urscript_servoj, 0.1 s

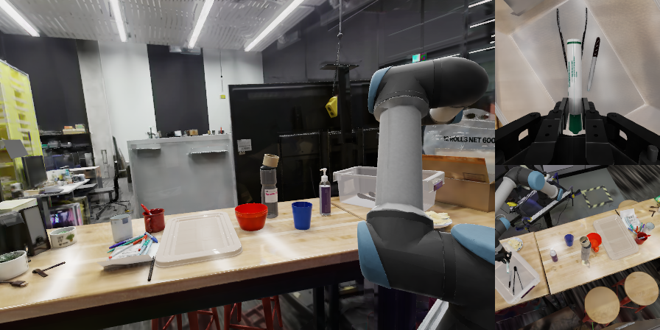R joints -252 -55 64 -108 -83 -39, 390 -680 187, 15 -10 -98, -54 -84 0, 16. Camera -25 535 382, 76 -63 -13, -64 -76 -6
servoj([-4.3997, -0.9559, 1.1153, -1.8770, -1.4571, -0.6775])
rq_move(207)

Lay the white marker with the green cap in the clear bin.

servoj([-4.4370, -0.8203, 1.0430, -1.9452, -1.4370, -0.7018])
rq_move(255)
